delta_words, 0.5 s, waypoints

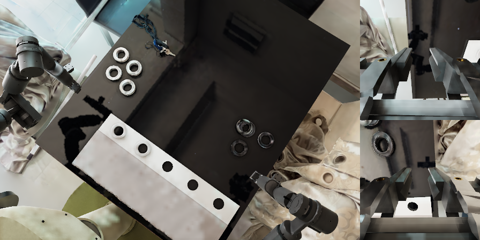R 295 1082 -22, -1 99 15, 74 11 -67, 28. L -425 1089 347, 2 100 -6, 82 -4 -57, 29. Camera 1202, 0 98 19, 100 0 0

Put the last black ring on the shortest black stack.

R left 42 up 8 near 103 tipnear 8 ccw 6 tipright 1 open 3 L open 2
